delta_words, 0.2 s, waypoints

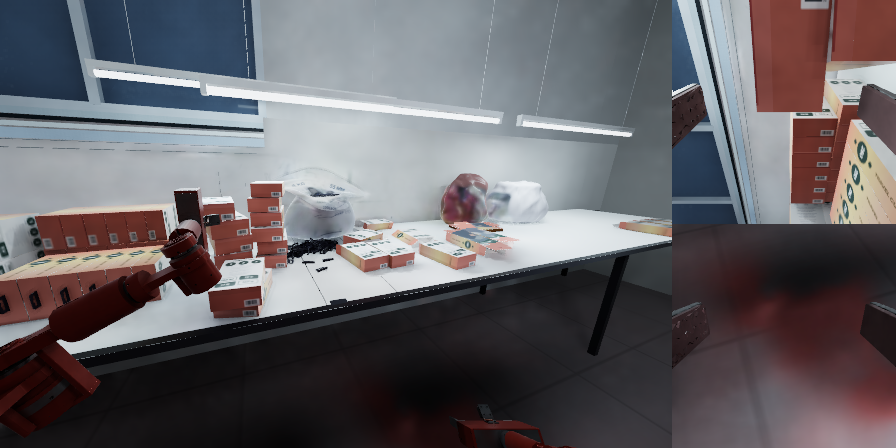R 399 717 520, -1 68 73, 100 1 1, 94. L -388 126 640, -42 0 91, 0 100 0, 93. Base. Camera 383, 0 23 97, 100 -1 0

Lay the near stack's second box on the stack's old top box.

R down 1 near 1 L left 3 down 3 near 1 close 2 B500500500
